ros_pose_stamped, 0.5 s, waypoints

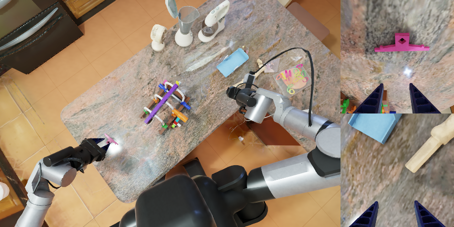R 323 -495 75, 46 -21 -86, -67 -72 -18, 46. L 366 200 84, 19 -37 -91, 90 44 1, 36. Camera 223 -84 960, 15 -7 -99, -43 -90 0
right_pose: {position: {x: 0.3226, y: -0.4953, z: 0.0748}, orientation: {x: 0.890, y: -0.374, z: 0.261, w: 0.006}}
right_gripper: {position: 0.0463}
left_pose: {position: {x: 0.3663, y: 0.2001, z: 0.0839}, orientation: {x: 0.520, y: 0.828, z: -0.110, w: 0.181}}
left_gripper: {position: 0.0356}

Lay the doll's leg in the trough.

right_pose: {position: {x: 0.3324, y: -0.5443, z: 0.0748}, orientation: {x: 0.830, y: -0.485, z: 0.261, w: 0.089}}
right_gripper: {position: 0.0466}
left_pose: {position: {x: 0.3650, y: 0.2207, z: 0.0619}, orientation: {x: 0.515, y: 0.831, z: -0.110, w: 0.180}}
left_gripper: {position: 0.0362}
